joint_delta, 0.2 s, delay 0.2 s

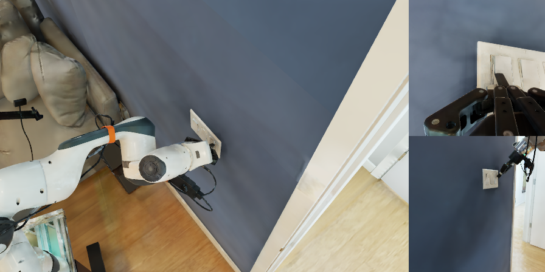R joints 18 -4 -13 -119 39 152 -55, 678 95 416, 61 36 -70, -52 86 -1, 0. Camera 449 -453 1515, 18 47 -87, 94 -35 0

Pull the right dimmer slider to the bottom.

R498521497530505475499501
